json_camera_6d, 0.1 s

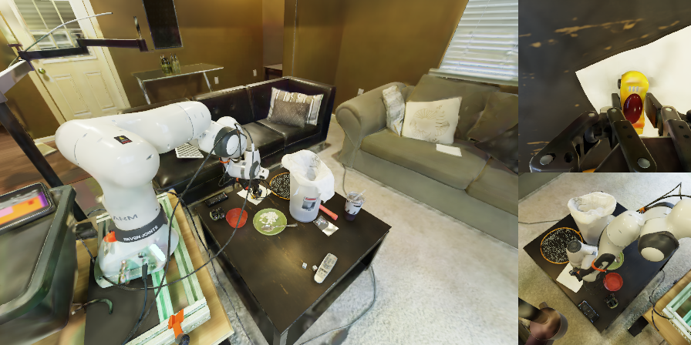R -20 144 1305, 7 79 61, -49 -51 71, 28. Camera 907, -3 -81 -59
{"arm": {"position": [-0.020, 0.144, 1.305], "rotation": [-0.871, 0.346, -0.348, -0.486, -0.513, 0.708], "gripper": 0.028}}

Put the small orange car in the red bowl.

{"arm": {"position": [-0.046, 0.112, 1.224], "rotation": [-0.802, 0.403, -0.440, -0.594, -0.465, 0.657], "gripper": 0.000}}
